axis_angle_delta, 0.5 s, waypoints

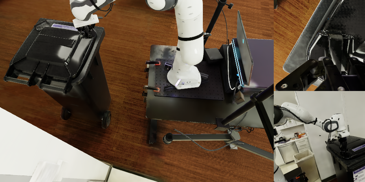R 601 -182 229, 3 -3 -100, 92 40 1, 23. Camera 229 645 1049, 3 -46 -89, -100 -6 -1

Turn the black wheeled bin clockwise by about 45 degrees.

position: -3.3 6.2 -0.2; rotation: 0.23 0.19 -0.95 6.6; gripper: 0.0
